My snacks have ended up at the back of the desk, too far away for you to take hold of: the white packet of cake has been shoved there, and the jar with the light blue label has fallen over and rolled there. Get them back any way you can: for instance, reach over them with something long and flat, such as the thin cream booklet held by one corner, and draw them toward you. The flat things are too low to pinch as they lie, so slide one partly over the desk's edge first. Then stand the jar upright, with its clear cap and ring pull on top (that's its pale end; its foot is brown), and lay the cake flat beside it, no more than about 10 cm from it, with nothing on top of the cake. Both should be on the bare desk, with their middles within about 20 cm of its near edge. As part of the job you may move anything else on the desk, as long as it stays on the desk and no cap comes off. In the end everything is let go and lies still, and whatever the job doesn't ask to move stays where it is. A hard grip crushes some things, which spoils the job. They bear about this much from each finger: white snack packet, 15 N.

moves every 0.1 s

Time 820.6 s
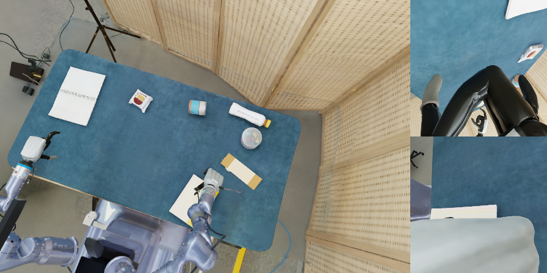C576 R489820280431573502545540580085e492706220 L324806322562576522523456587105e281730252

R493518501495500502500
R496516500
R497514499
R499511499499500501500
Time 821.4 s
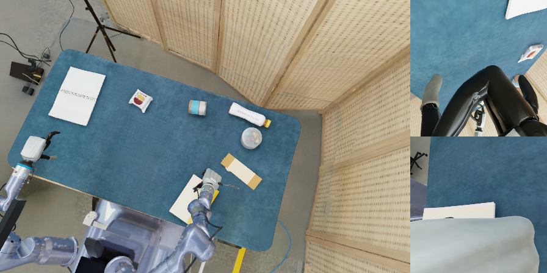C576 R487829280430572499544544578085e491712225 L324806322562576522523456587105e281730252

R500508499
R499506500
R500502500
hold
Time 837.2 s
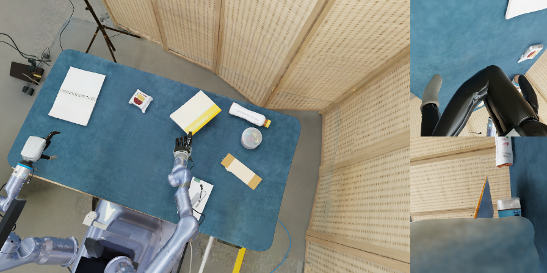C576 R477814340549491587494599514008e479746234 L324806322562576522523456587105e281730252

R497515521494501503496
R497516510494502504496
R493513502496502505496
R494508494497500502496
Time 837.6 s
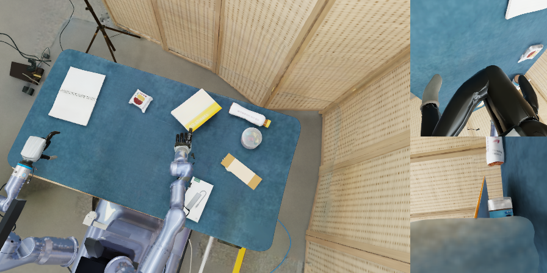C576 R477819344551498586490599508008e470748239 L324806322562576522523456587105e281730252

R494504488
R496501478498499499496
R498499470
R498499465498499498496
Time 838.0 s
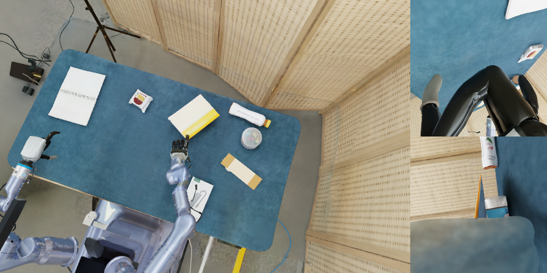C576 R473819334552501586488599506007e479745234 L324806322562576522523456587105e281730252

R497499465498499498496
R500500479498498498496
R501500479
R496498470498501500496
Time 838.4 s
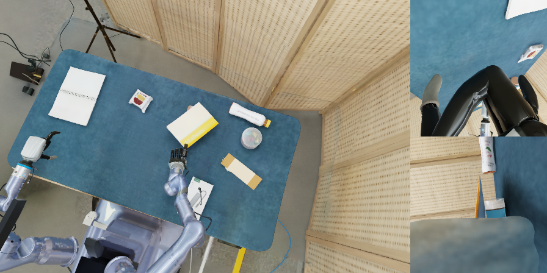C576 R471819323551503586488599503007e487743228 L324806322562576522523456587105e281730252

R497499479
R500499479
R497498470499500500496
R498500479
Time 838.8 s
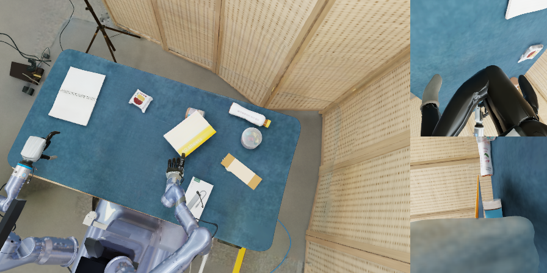C576 R469818313551505586488599501007e492742222 L324806322562576522523456587105e281730252

R500499481499500499496
R498498475498500499496
R498499482
R501499489
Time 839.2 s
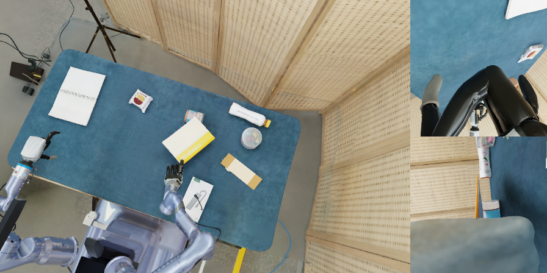C576 R468818305550507586488599499007e495741219 L324806322562576522523456587105e281730252

R501499488
R499487483
R497475479
R499481489
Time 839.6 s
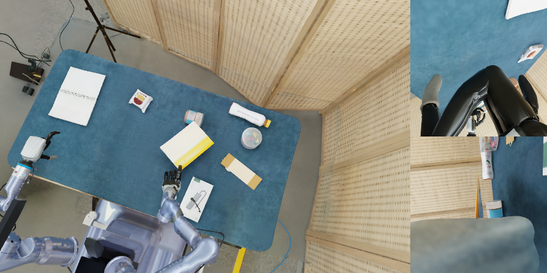C576 R466813298550507586488599499007e497739215 L324806322562576522523456587105e281730252

R503494497
R503499500
hold
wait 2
R502500509 L504500498498500498494
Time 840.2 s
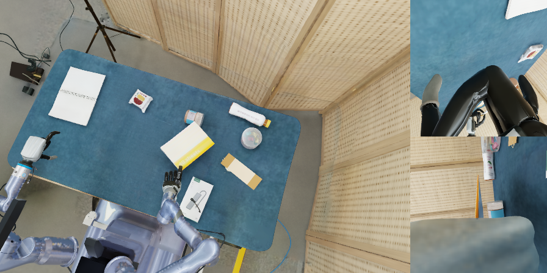C576 R467812298551507586488599499007e498738215 L324806322562576522523456587105e281730252

R504500517 L508500496497500495494
R504500527501500501497 L513500494495500492483
R504501532501501501497 L516500492493500491485
R504501532 L517500492493500491500
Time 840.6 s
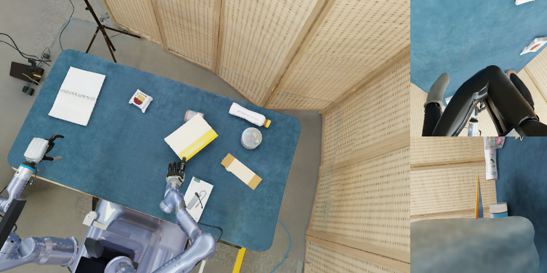C576 R471812309552505586490599500007e494738220 L330806319570569516518462591085e281730253

R502503533502500501497 L516499493493500490484
R503504534 L517499492493500490484
R504504534 L517499492494501490500
R500502523 L512499495496501493500
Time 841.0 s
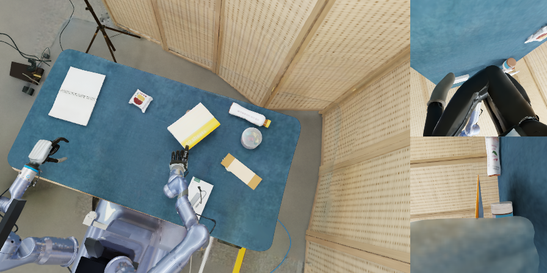C576 R474813323552504586490599502007e489740227 L336806316579560509513468594068e281729253

R500504522501501502497 L513500494495500493487
R503508529 L518500492492500490487
R504507532 L519500492492500490500
R500513526498502503497 L521498491491499488500
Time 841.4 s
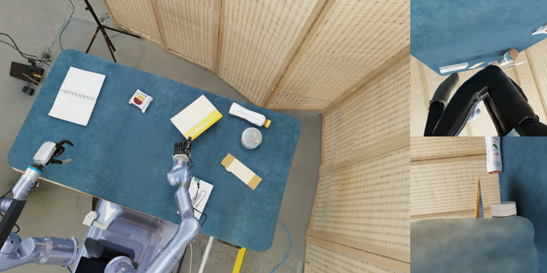C576 R477816334552503585490599502007e481743233 L342805313587549504509476597056e282729254

R499519521495502503497 L524497490489499485500
R496519510494501503497 L526497489488499484500
R493514502495501504497 L525497490488498485500
R493508495497500503497 L525497490487498485500
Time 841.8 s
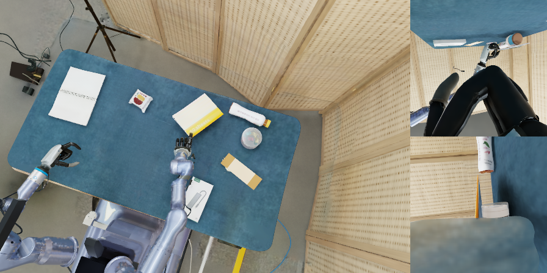C576 R477821339553510584487599497007e471746239 L352804309596529500502493600056e283730255

R490505488498500502497 L525496490487498485500
R489504477497499500497 L523497491487498485500
R489503471497499500497 L523497492487497485500
R489503467497499500497 L522497493487497486500
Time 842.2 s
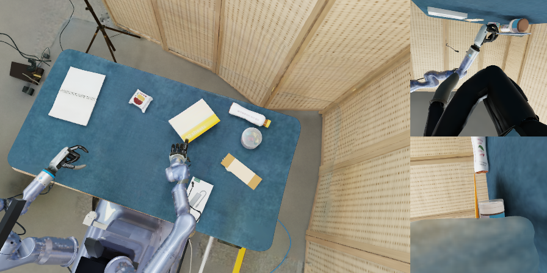C576 R472821330553513584485599494007e479744234 L361803305600508501498512599055e284731256

R490502466 L522495493487496486500
R489503465497499499497 L521496494487496486500
R489503465497499499497 L521496494486496485500
R488503465497499500497 L520497495487496486500
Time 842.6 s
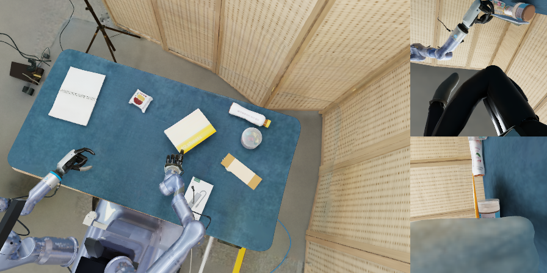C576 R467821316552516584484598492007e487742228 L369801303599488508496531595055e285733258

R489502465497499500497 L520497496487496487500
R489502466 L519498497486495487500
R489503465497500500496 L518498498486494487500
R489502465497500500496 L518498498486494487500
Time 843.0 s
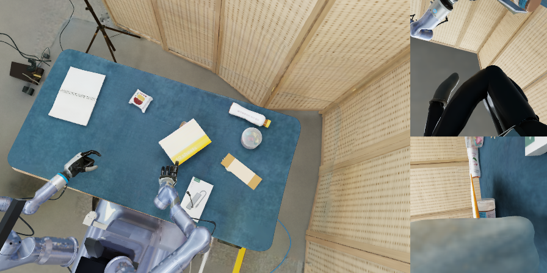C576 R461821304552518584483598489007e491742224 L374801302595474518496548588055e286736259

R489502466497500500496 L518498498486495487500
R489502465497500499496 L517499498485495488500
R490502465497500500496 L517500498485494488500
R490502467 L516501499486493488500
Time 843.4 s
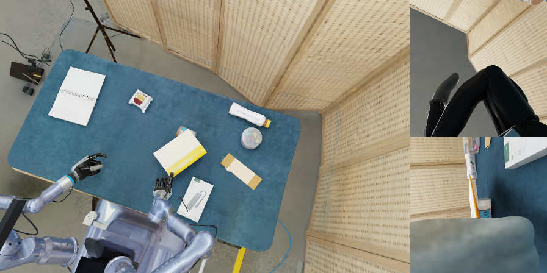C576 R455820289552521583483597486007e493744219 L381801302586463536499568573055e289739261

R491502468497500500496 L516503500486493489500
R493502476 L515503500485493489500
R494503483 L515503500485493489500
R497490491 L515504500485492489500
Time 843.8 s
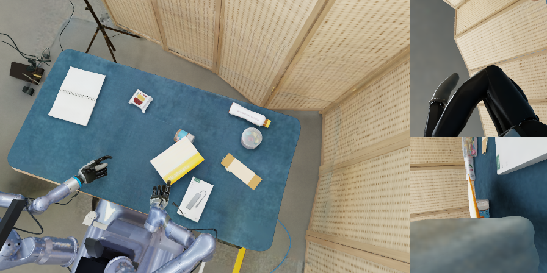C576 R453820281552523583483597484007e494745217 L386803303575460553503582557055e292743263

R499479496 L514504500486492490500
R501482501 L510502499492496494500
R500494500 L509504500491495494500
L511508501486492492500
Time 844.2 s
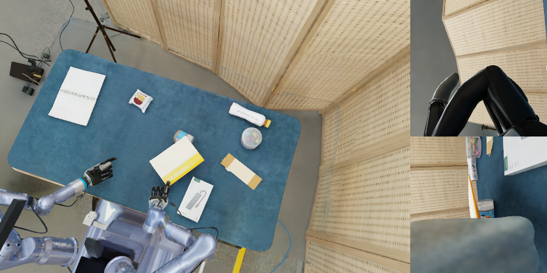C576 R453815280552523582483597484007e495741218 L390805303565463567507590543055e295746264

L513508500486492491500
L511507500488493492500
L508506500491494495500
L507505500493495496500
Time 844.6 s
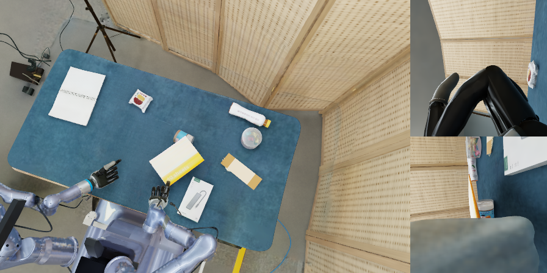C576 R453815280552523582483597484007e495741218 L394808303554469578512595529055e298750266

L506504501493495496500
L505505501492496496500
L505504501493496496500
L505503500495496496500
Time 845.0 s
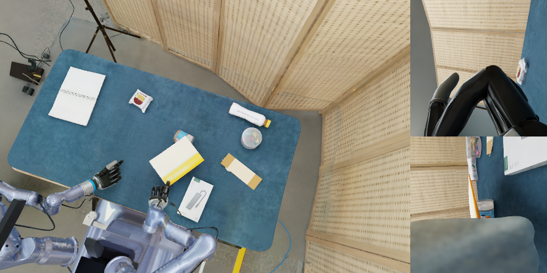C576 R453814280552523582483597484007e495741218 L395810303548474584515597521055e300751266

L505503500495497497500
L502503501497498498500
hold
hold
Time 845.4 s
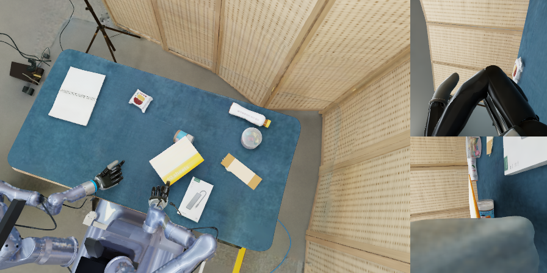C576 R453814280552523582483597484007e495741218 L396811303545476586517597518055e301752266

hold
hold
R497495504500497500496
R495489509500495500496
R492480519501490500496
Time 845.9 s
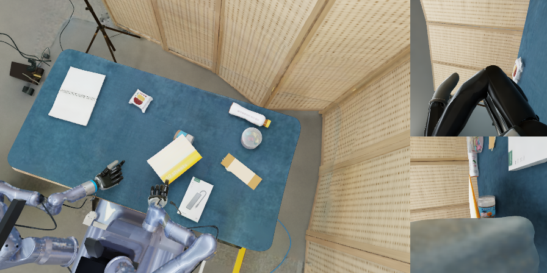C576 R451813282548523584484597482007e495739219 L396811303545476586518597517055e301752266

R488475524501485500496
R486478527501484501496
R484484527501483501496
R484494525501483501496
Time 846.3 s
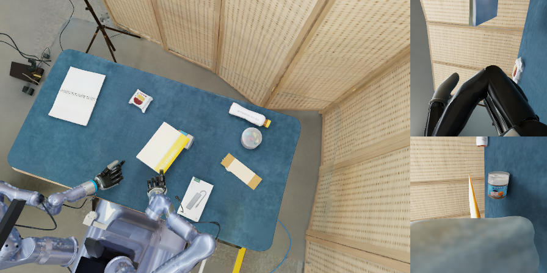C576 R445804294522521595491598480007e495731222 L396811303545476586518597517055e301752266

R485501523501485501496
R490503514501492502496
R491506510501494502496
R492509510501492501496
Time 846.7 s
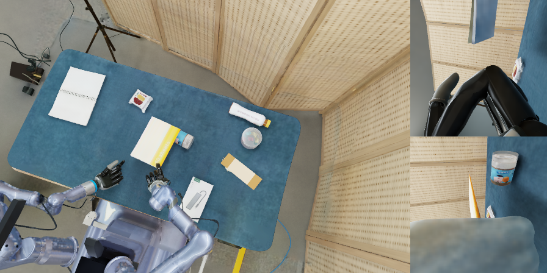C576 R441806300506520598493598481007e493733224 L396811303545476586518597517055e301752266

R494509509500494501496
R494507507500495501496
R495505506501496501496
R497503504
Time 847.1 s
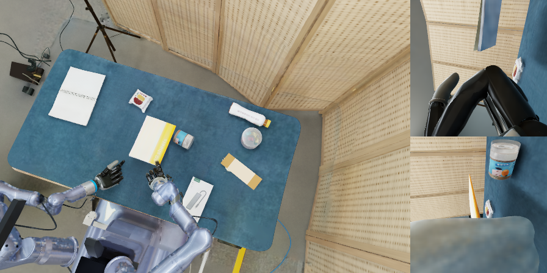C576 R439809303500519598493598481007e492735225 L396811303545476586518597517055e301752266

R497503503500498500496
R497505504501496500496
R496505504501497501496
R497506504500498501496
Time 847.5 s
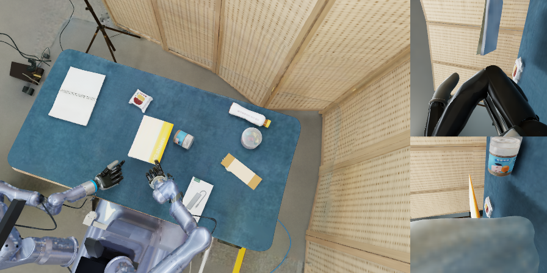C576 R438810304495518598494598481007e491737226 L396811303545476586518597517055e301752266

R498503502
hold
hold
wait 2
L503499502
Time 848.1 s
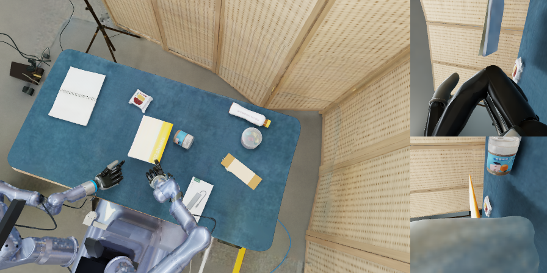C576 R437811304494519598494598481007e491737226 L397811303545476586518597517055e301752266

L506499504
L512499509
L516500513
L518499514
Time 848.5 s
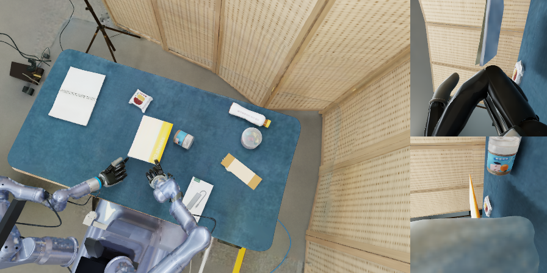C576 R437811304494519598494598481007e491737226 L402811307545476586518597517055e306752270

L516499512
L511499508
L509499507
L509500506
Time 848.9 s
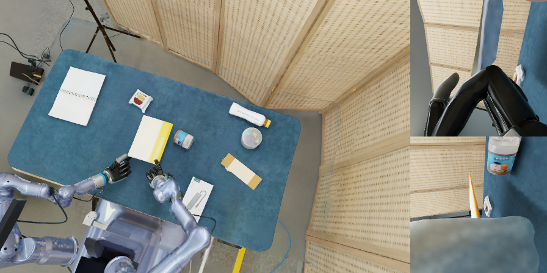C576 R437811305494519598494598481007e491737226 L406811311545476586518597518055e311751273

L509500506
L507500505
L506499504
L506500504
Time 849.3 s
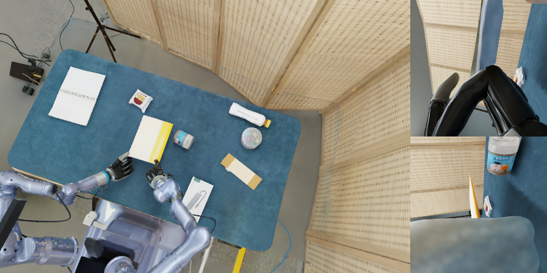C576 R437811305494519598494598481007e491737226 L409810313545476586518597517055e313751274

L506500504
L505500503
L503500501500501500460
L502500500500501500460
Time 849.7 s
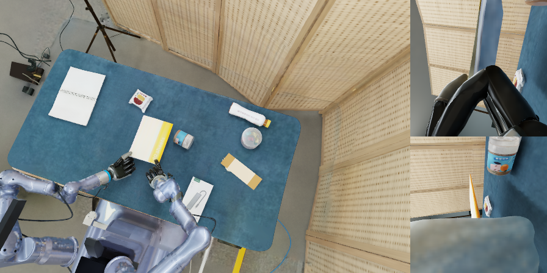C576 R437811304494519598494598481007e491737226 L411811314545476586518597517020e315751275

L500500500500501501476
L500500500500500501489
L499499500
L499499500
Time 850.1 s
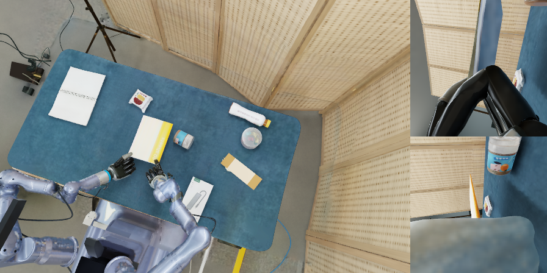C576 R437811305494518598494598481007e491737226 L411810314545477586518597517008e315750275

hold
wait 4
R501501500500500500540
R501501500500500500540
R501501500500500500525
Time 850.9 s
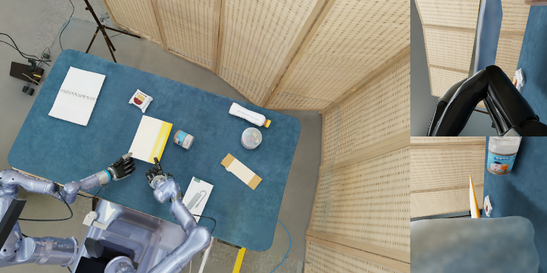C576 R437811305494518598494598481033e491737226 L410810314545477586517597517008e315750276

R500500500500500500507
hold
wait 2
R505500493
R510500486
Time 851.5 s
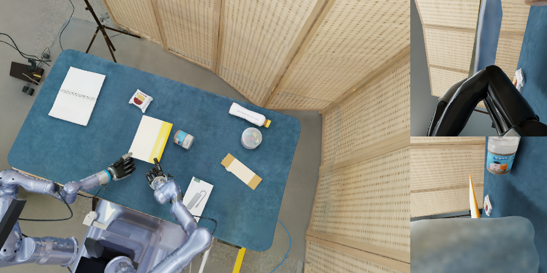C576 R437811303494518598494598481037e491737225 L410810314545477586518597517008e315750276

R518499481502498498512
R521497479503497497512
R518494488506494495527 L499498506498499501496
R513491499510490493524 L498497513496497502496
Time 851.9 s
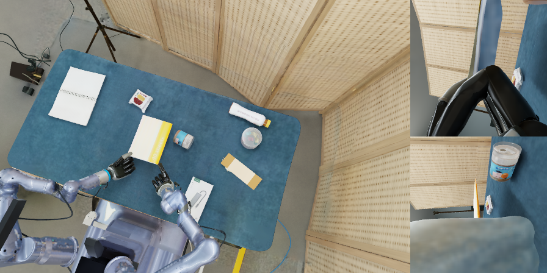C576 R444809297487512598500599488059e498736216 L410810315545479587516598515008e316747277

R509490506511489492535 L495492525494493504496
R507491508510489492527 L492490533492491505496
R504493506507492495513 L495490526496494503496
R505495506507493494514 L494491526495493504496
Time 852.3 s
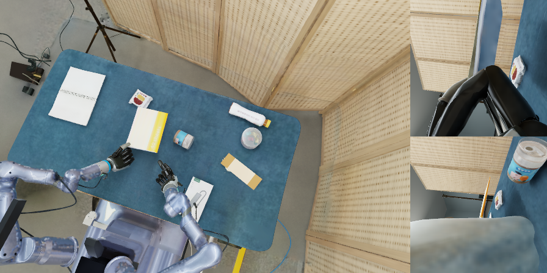C576 R446806299473501596511599502091e499735213 L408808325536491593509599506008e321735282

R506495506508491492513 L491493529492490506496
R505495505507493494507 L492490529495492504496
R506496505507493493500 L491493529494491504496
R505495505508490491500 L488495532492489506496
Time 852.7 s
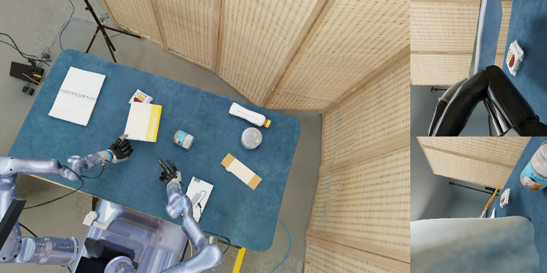C576 R448804302461494592520597515098e500734212 L405805335525503597501600496008e329724285

R505496504506493493500 L491492528495491504496
R506497505507493493500 L489494528495489505496
R507497505509490490500 L486496531493488507496
R507497504506494493500 L492495524495490504496
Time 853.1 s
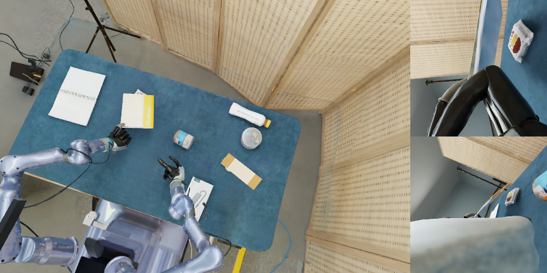C576 R449802304449490585528592528098e501734210 L400802347511512599494599488008e337721285

R506499504506493492500 L490500522495490504496
R507499505509490488500 L489503525493489506496
R510500506510490487500 L490510522494490505496
R508501506509489487500 L493519513495493503496
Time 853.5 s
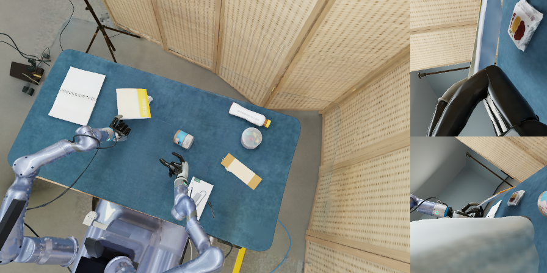C576 R452802306436489576538582543098e501735209 L397804356499520598489597480008e347724285

R508502505508489486500 L496529503495496502496
R509502505509490486500 L498530500496498501496
R510504506509490485500 L499524498497499501496
R511507505508491485500 L499516499
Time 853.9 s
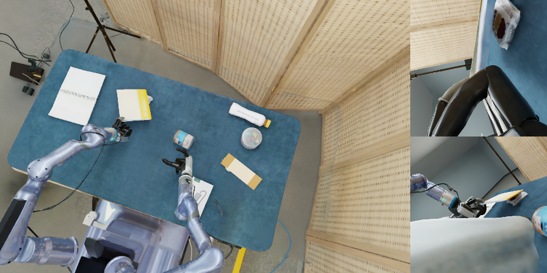C576 R456803308424496564546566559098e501736208 L396814357496524597487596476007e353731283

R511506506508491485500 L499504493496498501497
R511507506508491484500 L499497487494498502497
R511507506507492485500 L498489478491497503497
R511508506506492486500 L495484472489495504497
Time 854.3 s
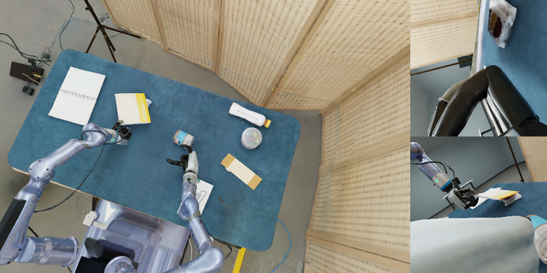C576 R461805311416507555551548571098e500740208 L395812350491533594485593466007e355730282

R508505504504495490500 L496488478491496503497
R508506503504496490500 L496489478491497503497
R510507505505495488500 L494486472489496503497
R510506505504495489500 L496487474490496503497
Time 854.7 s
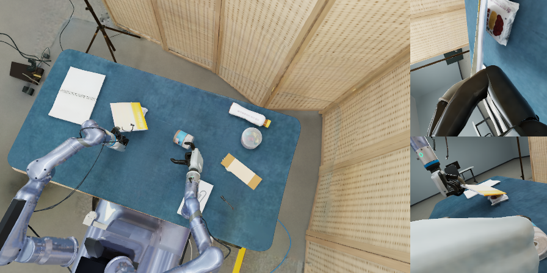C576 R464808313415516550552537577098e500744207 L394807341485544589484587454007e357725282

R509506505504495489500 L496488474491497503497
R511508506505495487500 L494487469489497503497
R510507505504496489500 L495489473490498502497
R511507505504496489500 L496491472492497502498
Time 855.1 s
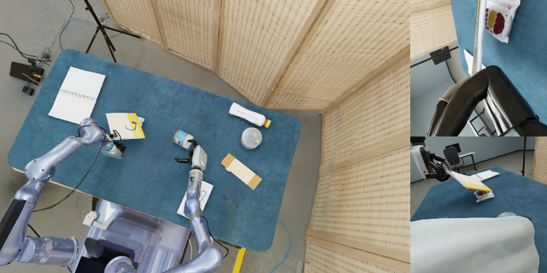C576 R469810315415528546552523582098e499748207 L392802330481555581482580442007e358722282

R513508507505496487500 L494492468492497502498
R512508506504497489500 L495493471493499501498
R510507506503497489500 L494496472495499501498
R512507506503496488500 L494498467496499501498
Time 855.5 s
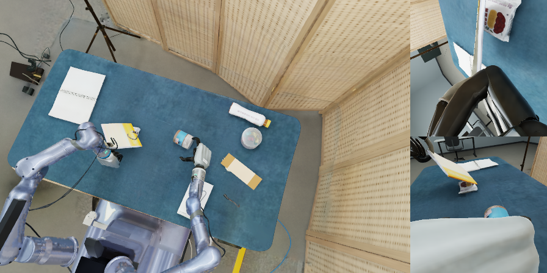C576 R474814318420541543550508586098e496753206 L389799317475561575483573434007e352719283

R510506505503497490500 L495499471497500500498
R507504503502498493500 L496500471498500500498
R505504503502498494500 L495500467
R505503502501498496500 L496500470498501500498
